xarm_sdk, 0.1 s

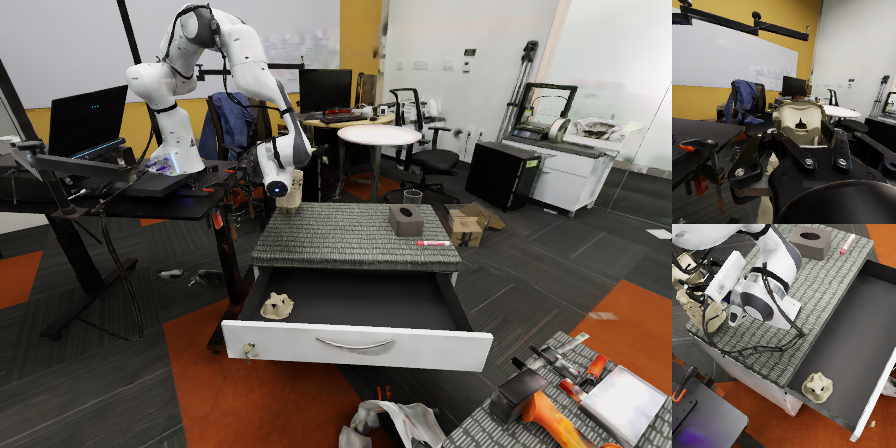R 408 102 289, -22 97 11, 97 21 7, 71. Camera 817 -1062 598, -15 87 -47, 99 17 0
arm.set_servo_cartesian([408.4, 101.6, 288.5, 32.9, -82.5, -110.4])
arm.set_gripper_position(682)

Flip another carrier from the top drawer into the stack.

arm.set_servo_cartesian([403.0, 136.0, 278.0, -1.6, -79.9, -79.3])
arm.set_gripper_position(677)
